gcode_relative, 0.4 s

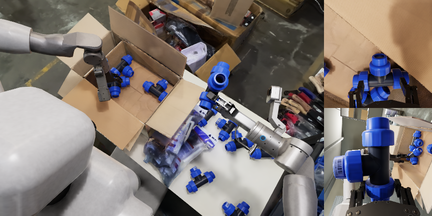R 381 -186 515, 19 98 -10, 20 -14 -97, 56. L 350 235 247, 0 0 -100, -63 78 0, 71. Camera 108 -176 1058, 30 18 -94, 50 -86 0

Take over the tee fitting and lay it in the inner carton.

T1 G91 G1 X0.0 Y0.0 Z0.0 A0.0 B0.0 C0.0 S15.2
T2 G91 G1 X14.3 Y-27.6 Z9.1 A-4.9 B-3.1 C-2.4 S72.2
